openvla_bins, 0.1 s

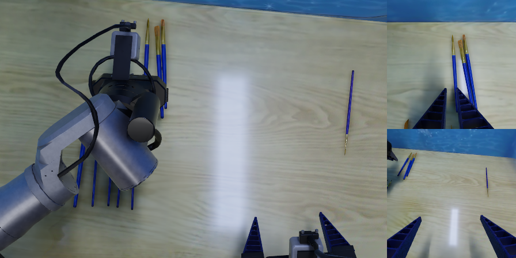R 153 146 835, -5 -72 69, 100 -7 0, 103. L -101 -95 943, 3 -43 90, 100 5 -1, 18. Camera 971, 0 -15 -99

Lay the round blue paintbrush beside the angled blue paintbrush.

128 128 128 128 128 128 255 129 126 131 128 127 128 45
